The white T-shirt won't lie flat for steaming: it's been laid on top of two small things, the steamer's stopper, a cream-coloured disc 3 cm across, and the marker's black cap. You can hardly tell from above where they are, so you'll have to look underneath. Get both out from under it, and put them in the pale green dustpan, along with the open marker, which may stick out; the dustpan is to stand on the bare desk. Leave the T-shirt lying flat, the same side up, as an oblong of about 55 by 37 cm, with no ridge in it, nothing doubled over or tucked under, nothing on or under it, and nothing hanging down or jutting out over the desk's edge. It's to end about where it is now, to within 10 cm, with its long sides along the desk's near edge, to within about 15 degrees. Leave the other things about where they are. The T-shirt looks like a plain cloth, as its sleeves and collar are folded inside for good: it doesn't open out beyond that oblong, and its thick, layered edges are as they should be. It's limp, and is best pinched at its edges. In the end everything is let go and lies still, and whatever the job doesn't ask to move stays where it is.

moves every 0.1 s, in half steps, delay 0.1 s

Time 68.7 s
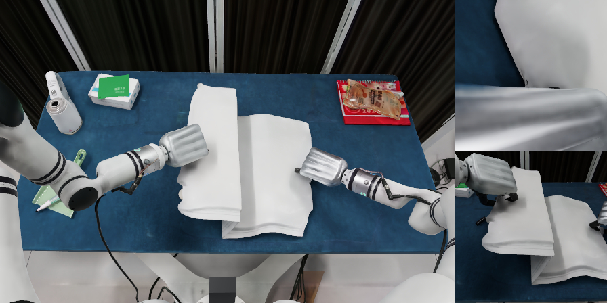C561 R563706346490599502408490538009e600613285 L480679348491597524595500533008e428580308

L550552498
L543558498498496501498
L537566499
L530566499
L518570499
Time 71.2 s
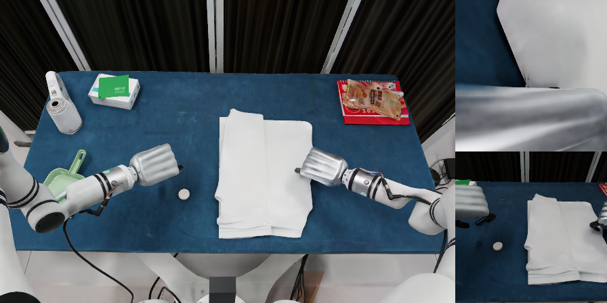C561 R563706346490600503408490538009e600613285 L457690341492597524594500533053e415589303

L465500500
L468500501
L473500502
L476500503
L478500502
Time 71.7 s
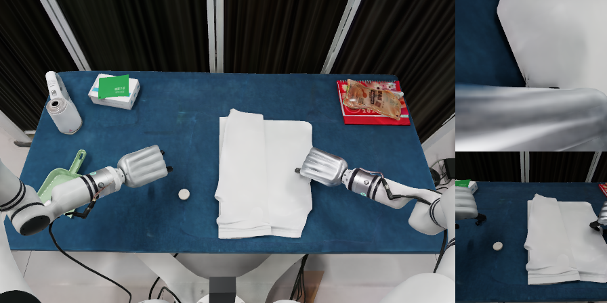C561 R563706346490599503408490538009e600613285 L451690341491597524594500533053e412589302

L475500501
L478500502
L483500503
L489498504
L492498502
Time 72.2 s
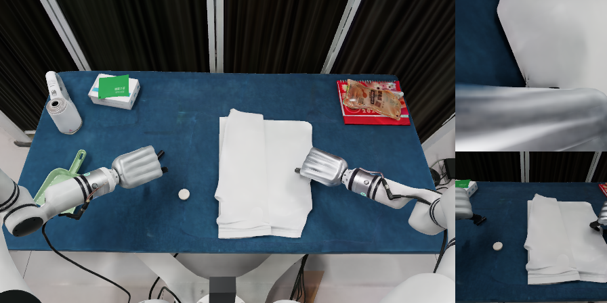C561 R563706346490599503408490538009e600613285 L449690340491597524594500533053e411589301

L492500502
L492500502
L492500502
L495500503
L497500502
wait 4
L525496492488506495500
L552492481477512493500
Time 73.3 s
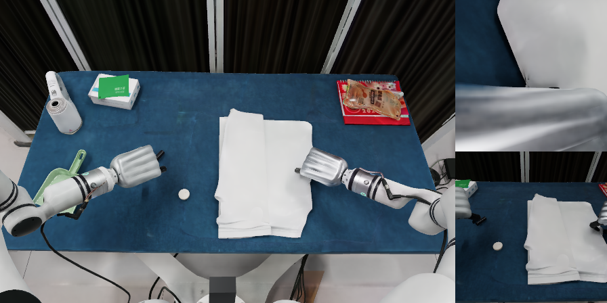C561 R563706346490599503408490538009e600613285 L449690340493598520594500534053e412588302

L566488482475520494505
L567490479475520494505
L560502483482516497505
L551510484487512498500
L542514484492510498500
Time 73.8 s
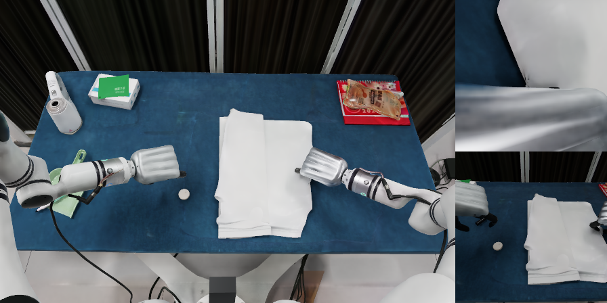C561 R563706346490599503408490538009e600613285 L464689335499600501598501521055e419583306

L533516489497506499500
L526518489
L523518488
L520514490
L516512493
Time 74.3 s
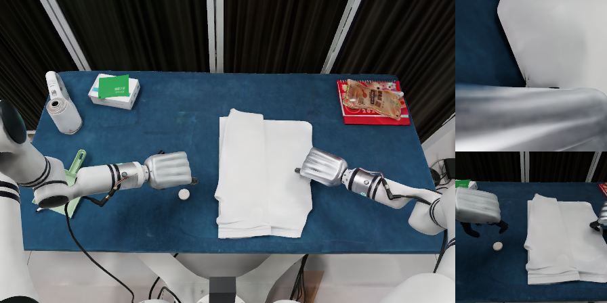C561 R563706346490599503408490538009e600613285 L470693333499600500598501519055e423586307

L515510494
L515510494
L515512494
L510510494
L507506496
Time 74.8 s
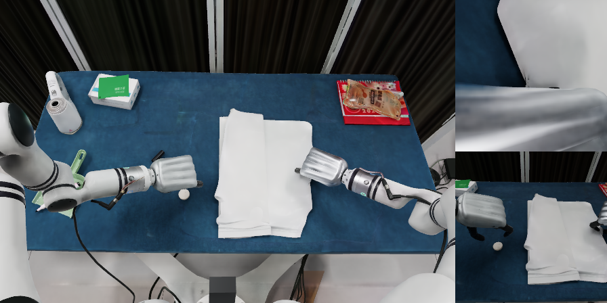C561 R563706346490599503408490538009e600613285 L472695332499600500598500519055e424589307

hold
hold
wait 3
L500516500
L499530498
L499524498
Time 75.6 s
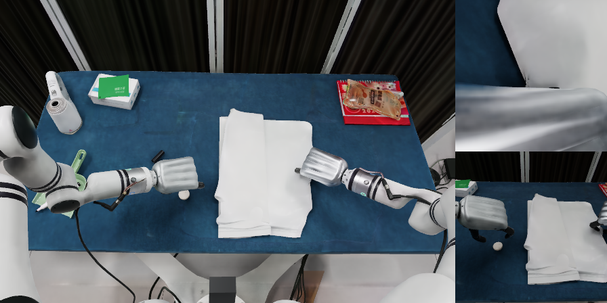C561 R563706346490599503408490538009e600613285 L472698332499600500598501519056e424591307

L501520497
L500520500
L501520497
L499516498
L501514497499500498496
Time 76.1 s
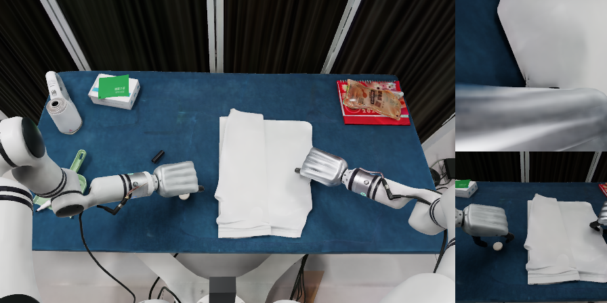C561 R563706346490599503408490538009e600613285 L472703332499600500598501519056e424596307

L502514499
L502510499500500500484
L502506499500502500485
L500506500500500500487
L499506498500500500495
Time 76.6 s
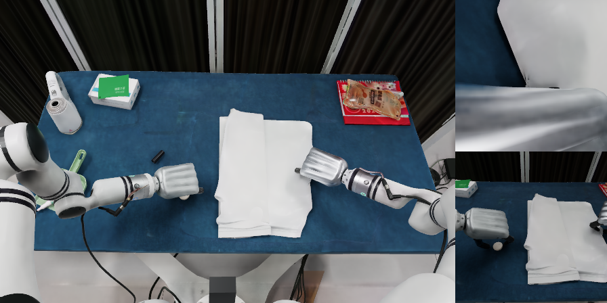C561 R563706346490599503408490538009e600613285 L472705332500600500598500519041e424599306

L501506497500500500465
L500504500500500500468
L500502500500500500477
L499502498500500500477
L499502498500500500477
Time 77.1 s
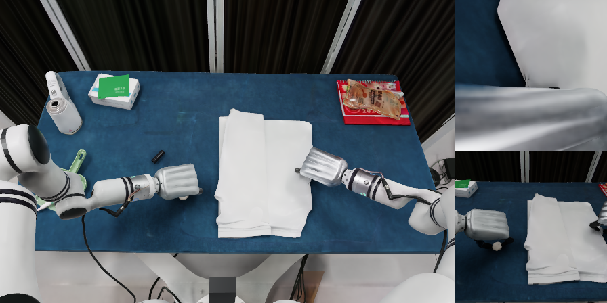C561 R563706346490599503408490538009e600613285 L473706332500600500598500519029e423596306

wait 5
L492460498
L485418498
L466402502500496500490
L451412499500492500490
L435448497500484500490
L430476495502478499490
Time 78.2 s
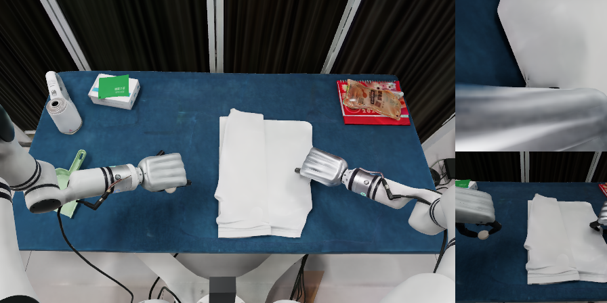C561 R563706346490599503408490538009e600613285 L463688331500600500597500525029e418583305

L429494491500476500490
L430494493500478500490
L430496495500478500490
L428498496500478500490
L429496494502478499490
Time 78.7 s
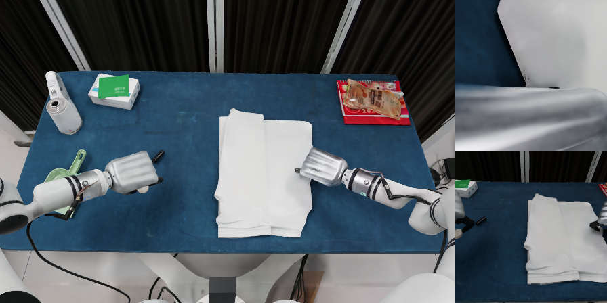C561 R563706346490599503408490538009e600613285 L445688329499600499590501543029e408581299

L427496495502478499490
L427498495500478500490
L428498496500478500490
L425496496503478501490
L428496496503478501490
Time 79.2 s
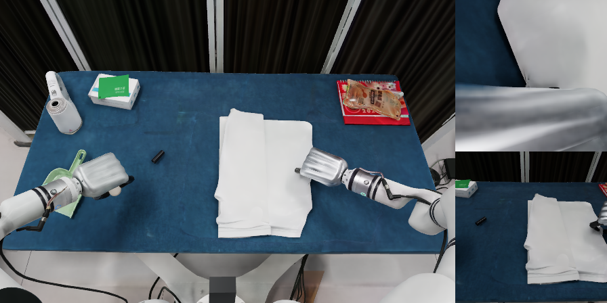C561 R563706346490599502408490538009e600613285 L428688327500600499580501559029e401582293

L427496495500478500490
L425496496500478500490
L426498497501480502490
L428504496503482501490
L432508496503484501490
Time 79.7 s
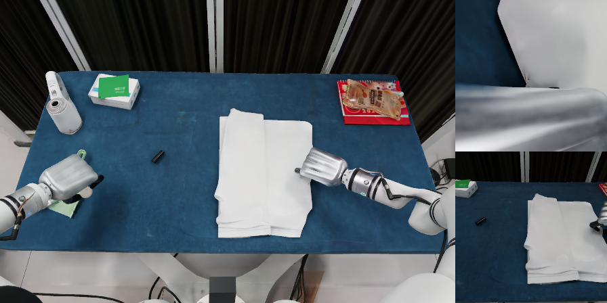C561 R563706346490599502408490538009e600613285 L410688326500600499568500573029e395583287

L443512494501486502490
L466506497500492500490
L476510498
L479516501
L480518498
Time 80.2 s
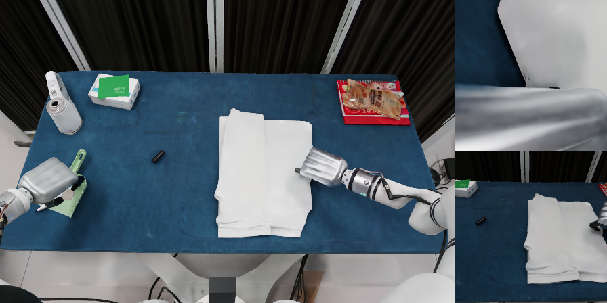C561 R563706346490599502408490538009e600613285 L400691325500600499563501578029e392587284

L486514499
L488510500
L492508498
L492508498
L493508500
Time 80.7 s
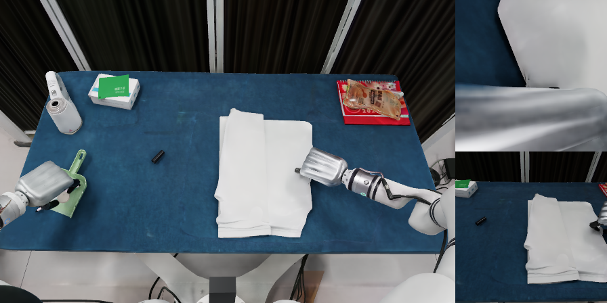C561 R563706346490599502408490538009e600613285 L396694325500600499563501578029e392591282

L493508500
L496504500
hold
hold
hold
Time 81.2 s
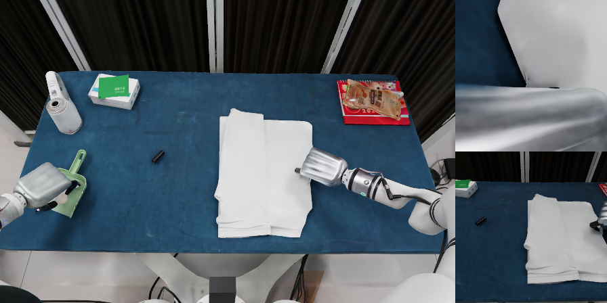C561 R563706346490599502408490538009e600613285 L395696325500600499563501577029e391593282

hold
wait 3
L500514500
L501528502
L500526500
L498520501
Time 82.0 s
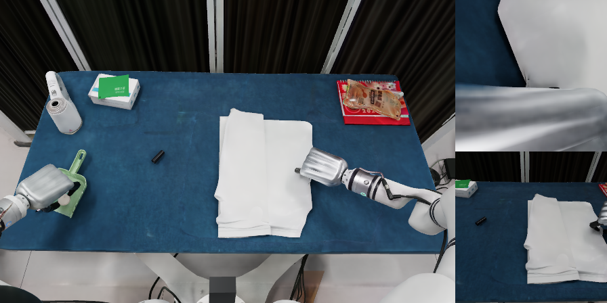C561 R563706346490599502408490538009e600613285 L395699325500600499564500577029e391596281

L498518501
L500518500
L498518501
L498514501
L498512501
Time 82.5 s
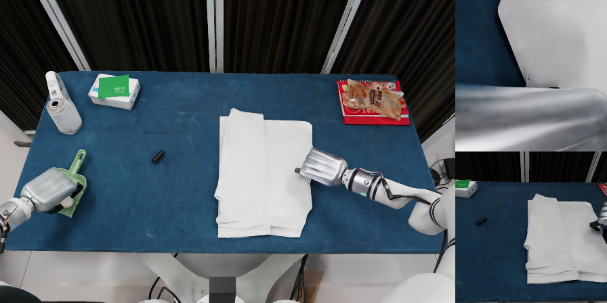C561 R563706346490599502408490538009e600613285 L395703325500600499564500577029e392600280

L498514501
L498512501
L498506501500498500518
L498502501500498500518
L497502499500498500513
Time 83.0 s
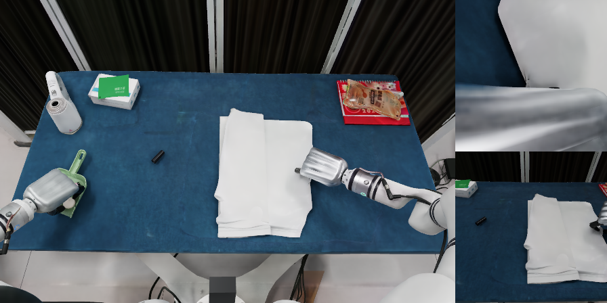C561 R563706346490599502408490538009e600613285 L395705325500600500563500577033e392602280

L497502499500500500505
hold
hold
hold
hold
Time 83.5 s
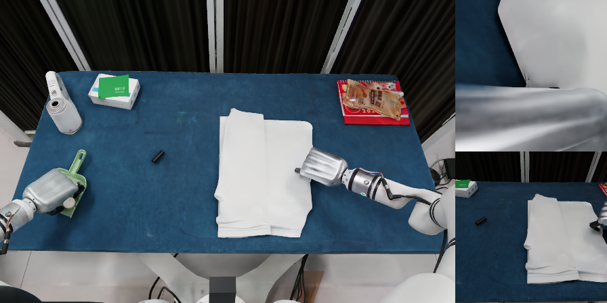C561 R563706346490599502408490538009e600613285 L395705325500600500563500577034e392599280

L502452499
L503404501
L514402520503488501500
L530428527501478502500
L550464529499468498505
L553482534501462497505
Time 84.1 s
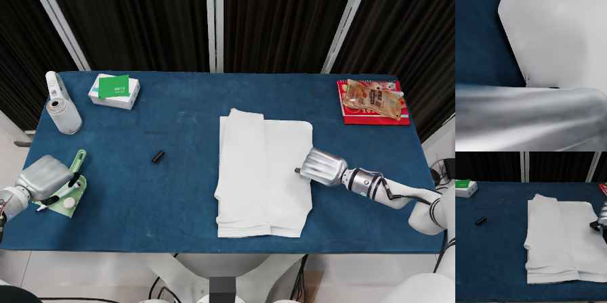C561 R563706346490599502408490538009e600613285 L400688329498600501552501585035e393585285

L563496532500460496506
L567498535500460496505
L574500535499460494506
L574500538500460496505
L574498538500462496505
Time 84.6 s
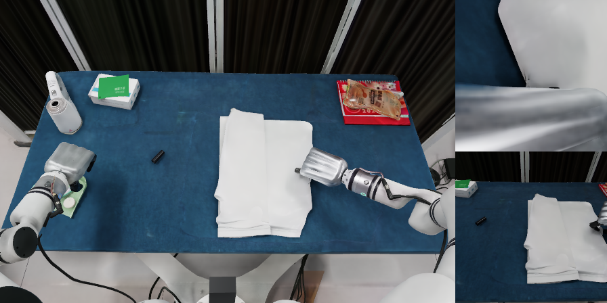C561 R563706346490599502408490538009e600613285 L413687337498600500517501598039e402585293

L574500538500462496505
L570498540502462496506
L570498540503464498505
L568498541502462499505
L568498541501462497505
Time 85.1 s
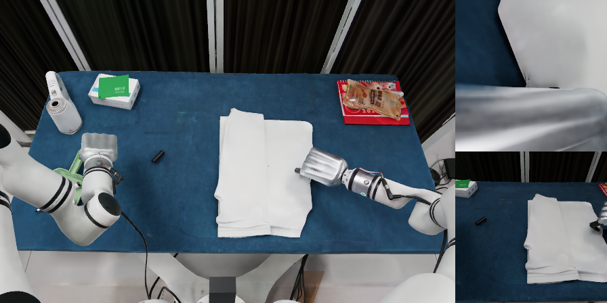C561 R563706346490599502408490538009e600613285 L428688346499600499482501598042e420593305

L569498542502460496505
L567498542503460498505
L566506540502464499505
L558512535502470499505
L539510523502480499500
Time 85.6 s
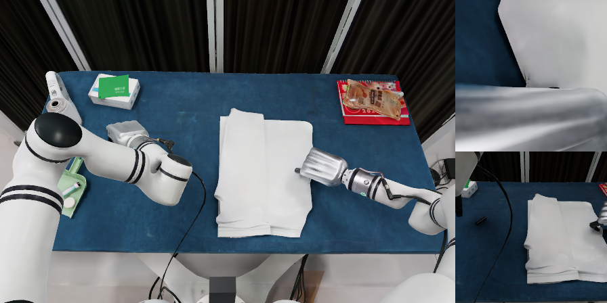C561 R563706346490599502408490538009e600613285 L443689356499600499452500588045e440601309

L528514516502490499500
L524520513
L523522512
L520516509
L515512510
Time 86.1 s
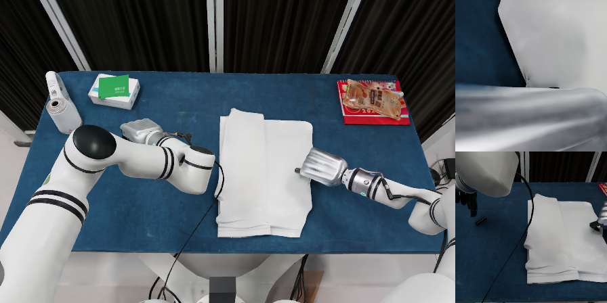C561 R563706346490599502408490538009e600613285 L449693359499600500448500586046e449606308

L514510508
L513508506
L514508508
L514510508
L510508506
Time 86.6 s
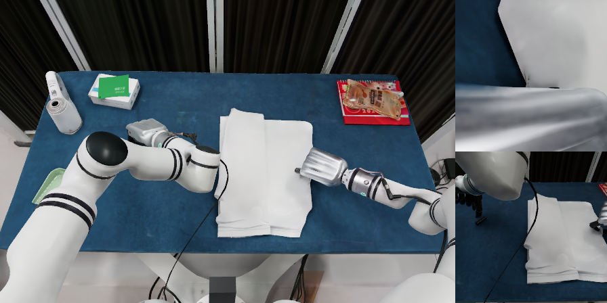C561 R563706346490599502408490538009e600613285 L451695361499600500448500586046e453609307

L507502503
L504500502
hold
hold
hold
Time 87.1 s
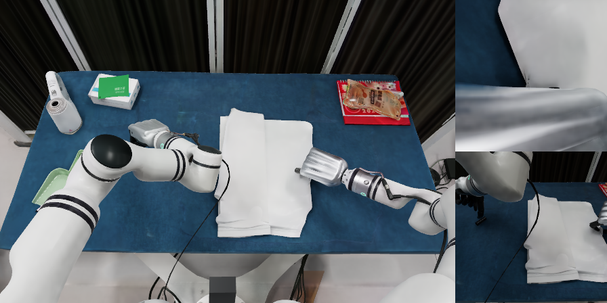C561 R563706346490599502408490538009e600613285 L452696361500600500448500586046e454610306

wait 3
L500516500
L500530500
L499524498
L496522498
L496522500
L498524497
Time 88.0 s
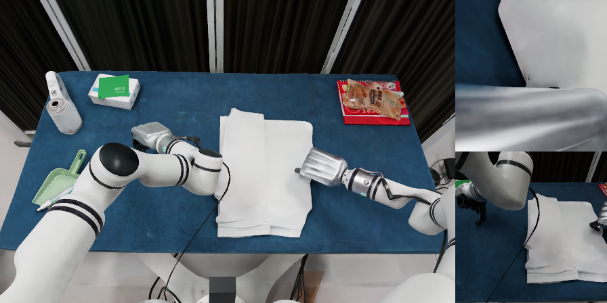C561 R563706346490599502408490538009e600613285 L452701361500600500448500586046e456613304

L497516499
L497514499498500501495
L496514500500500500495
L497512499500500500480
L496510498500500500482
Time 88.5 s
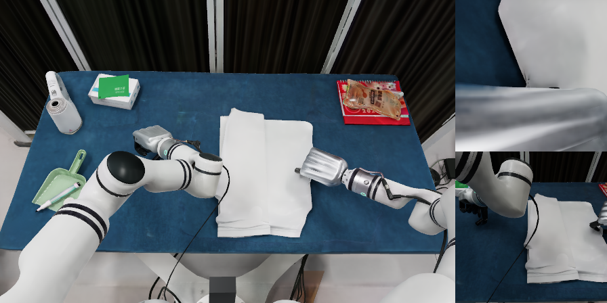C561 R563706346490599502408490538009e600613285 L452705361500600500449500586036e458616303

L497508499500500500486
L497508499500500500494e509498499
L497508499500500500479e509496499
L498504501500500500483
L498500501500500500491
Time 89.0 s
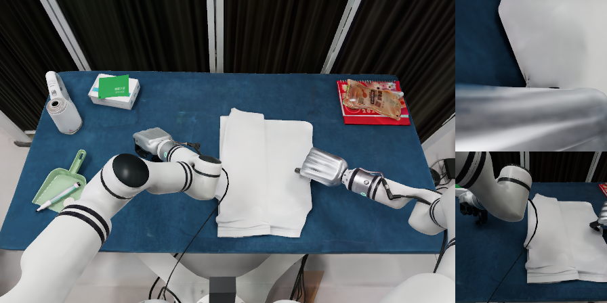C561 R563706346490599502408490538009e600613285 L452707361500600500449500586015e459617302

L499500498500500500491
L499500498500500500491
hold
hold
L492454498
L485410495
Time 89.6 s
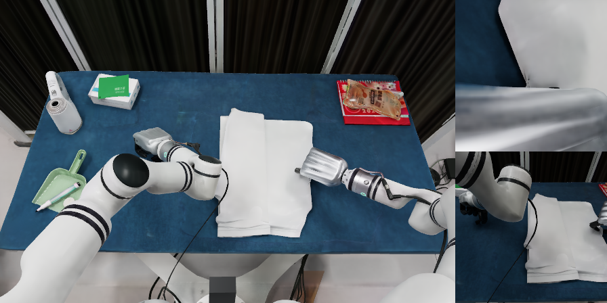C561 R563706346490599502408490538009e600613285 L452704360501600499449501586015e455613304

L462398495501506502491
L451418485500512500491
L436454478498522501491
L430480476501530502491
L443498475498526501491
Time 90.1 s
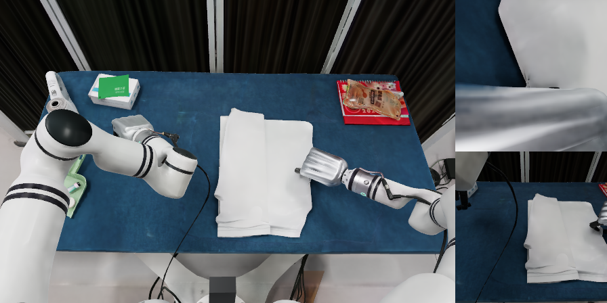C561 R563706346490599502408490538009e600613285 L440687357500600501462499592015e437597309

L443500475497526502491
L437500477500528500491
L436502475498524501491e420482475
L438502474496524500491e422480470
L435500473497528499491
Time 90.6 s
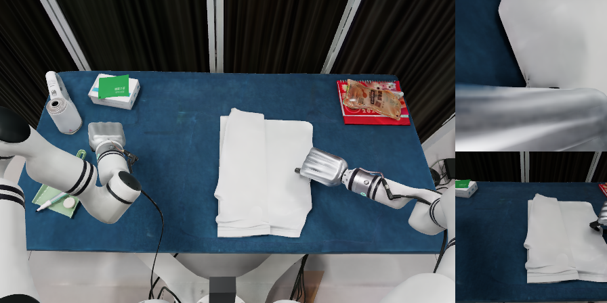C561 R563706346490599502408490538009e600613285 L426687352500600500484500599015e418591304

L435502473498522501491
L437504472498524501491
L435502473500528500491
L433502473499522503491
L433502473498524504491
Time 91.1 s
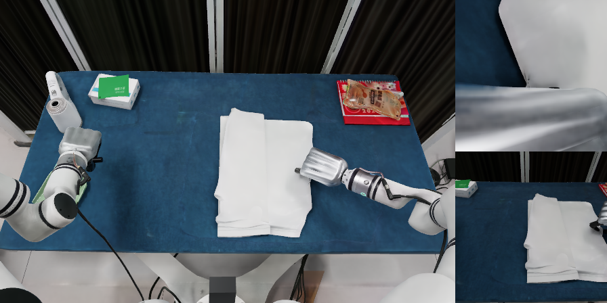C561 R563706346490599502408490538009e600613285 L411687346500600500507500600015e402585294

L432500475498528501491
L429500475498522504491
L429508475499522505491
L437512477499522503491
L434514474499518503491
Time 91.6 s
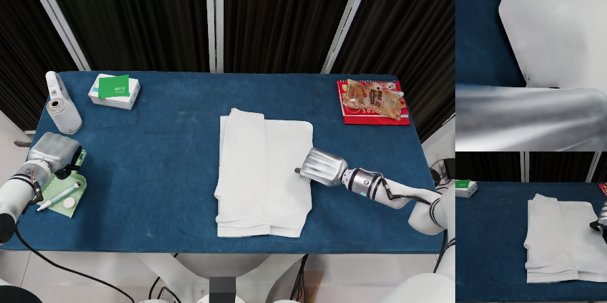C561 R563706346490599502408490538009e600613285 L397688341501600500528500596015e393582284

L450518483499510503491
L463522489
L480522491
L483518491
L487514494
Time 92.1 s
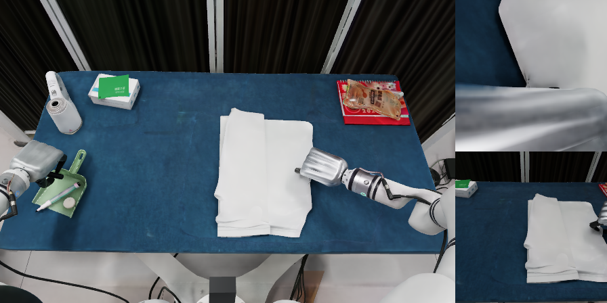C561 R563706346490599502408490538009e600613285 L388692338500600500532500595015e390586280

L490512494
L491512493
L491512493
L490512494
L495508496
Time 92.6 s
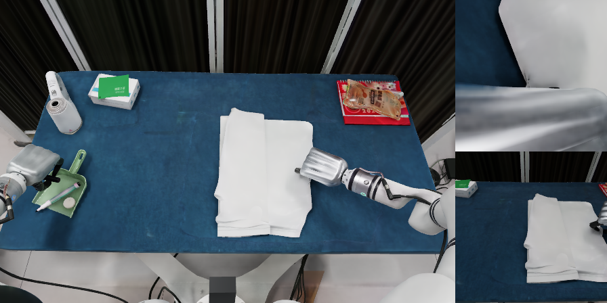C561 R563706346490599502408490538009e600613285 L385695337500600500532500595015e389589279

L498506497
hold
hold
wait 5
L500516500
L500528500
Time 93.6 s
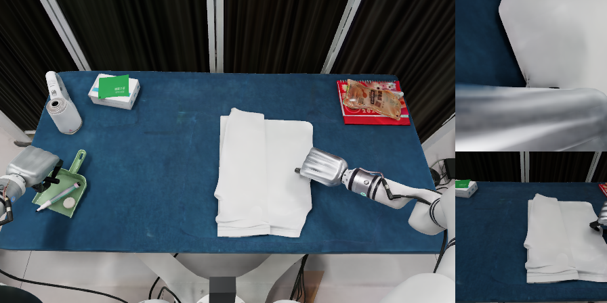C561 R563706346490599502408490538009e600613285 L385696337500600500533500595015e389591279

L502526499
L501522502
L501520502
L500520500
L498516501
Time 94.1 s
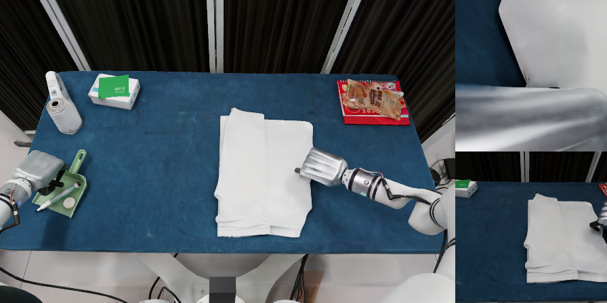C561 R563706346490599502408490538009e600613285 L385702337500600499533500594015e390596279

L498512501
L500514500
L500516500
L500512500
L500506500500500500519
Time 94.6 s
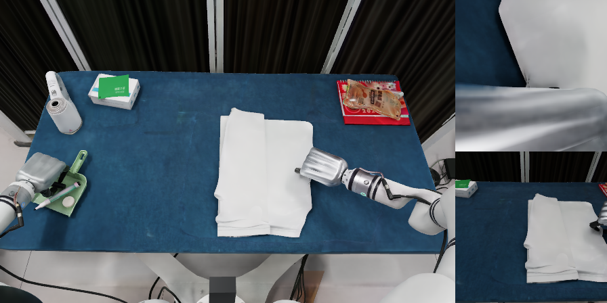C561 R563706346490599502408490538009e600613285 L385705338500600500533500594015e391600279

L501504497500500500519
L501504497498500501514
L501504497
L502504499
L502504499
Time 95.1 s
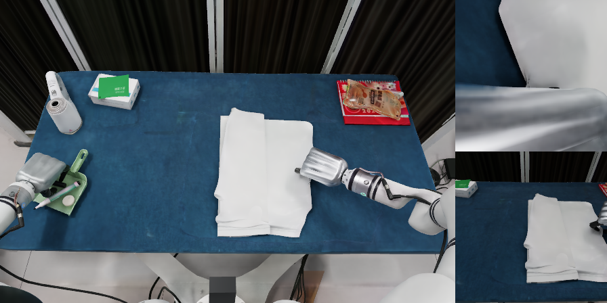C561 R563706346490599502408490538009e600613285 L385705338500600500533500594021e390598279

L502504499
L501504497
L502504496
L502504496
L503460498
L503416498
L522400510503506501505
L548412511505512504505
L571452509504516502508
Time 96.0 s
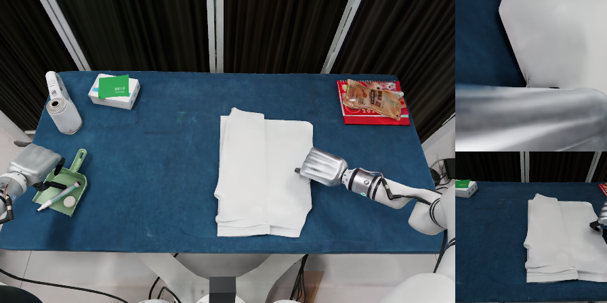C561 R563706346490599502408490538009e600613285 L390690337498600500537501593023e390586280

L573480510505516501507
L574496507505518501505
L578498510505518501507
L576498511504516502507
L576496511503516501505
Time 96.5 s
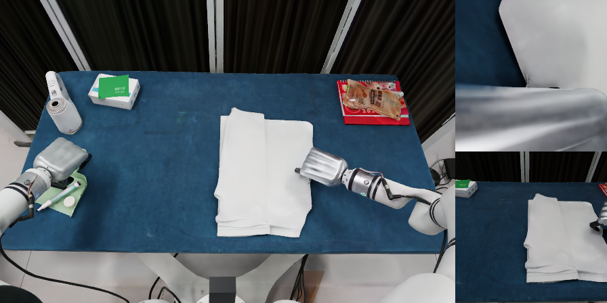C561 R563706346490599502408490538009e600613285 L408688339495600504551499586030e393583284

L575496509505516501507
L576498511505518501506
L577500508503518501505
L575498509504518502507
L577498508504516502507
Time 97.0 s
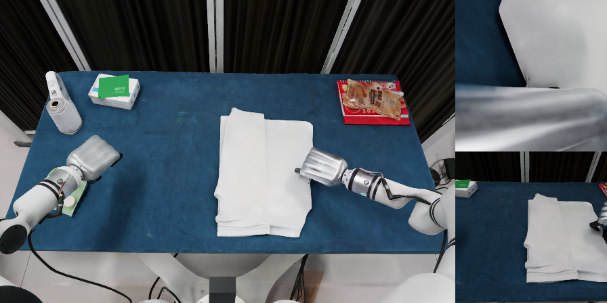C561 R563706346490599502408490538009e600613285 L426688341493599509564498577035e397585289

L577498508504516502505
L577498508504518502507e517512518
L577498508504518502507e517512518
L575498509503516501505
L577498508503516501507
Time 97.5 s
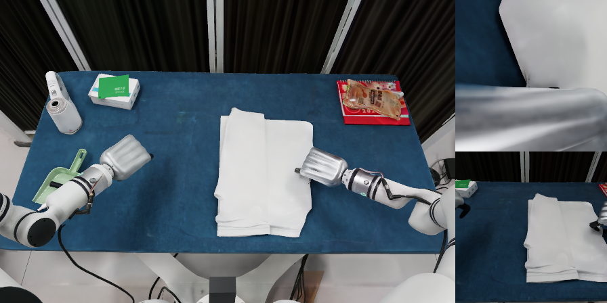C561 R563706346490599502408490538009e600613285 L445687343492599513575498566040e402588294

L577498508504518502507
L576498506504518502505
L576498506504518502507
L576500506504518502507
L575500509504518502505
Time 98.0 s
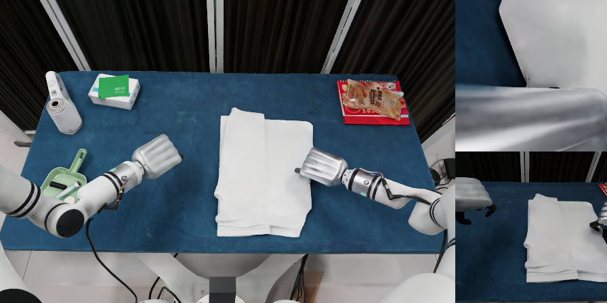C561 R563706346490599502408490538009e600613285 L463687344491598518585498553047e410590300

L573498510505516504507
L575498509505518504507
L576498506504518502505
L572502508505516504506
L575506509504516502506
